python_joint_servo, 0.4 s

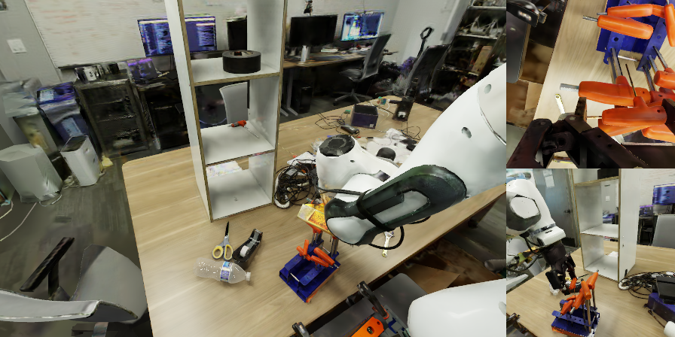R joints -20 -21 17 -166 -25 149 83, 355 -77 260, 6 -31 -95, 92 40 -7, 70. Camera 28 368 832, 73 -36 -59, -44 -90 0
arm.servo_j([-0.357, -0.358, 0.290, -2.894, -0.438, 2.602, 1.441])
arm.gripper.move(0.070)

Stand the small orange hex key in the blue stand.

arm.servo_j([-0.451, -0.212, 0.327, -2.901, -0.561, 2.735, 1.539])
arm.gripper.move(0.055)
